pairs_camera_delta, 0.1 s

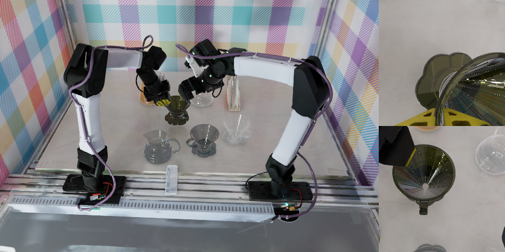R 25 -127 1138, -33 21 92, 84 -39 38, 93. L -94 -90 1263, 35 58 74, 93 -31 -20, 4. Camera 843, 0 -77 -63

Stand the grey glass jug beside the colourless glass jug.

R: position x=-30 y=+36 z=-19 rotation rx=-3.4 ry=-7.5 rz=-7.8 | L: position x=-13 y=-37 z=-7 rotation rx=+1.4 ry=-6.5 rz=-7.3 grip=-4
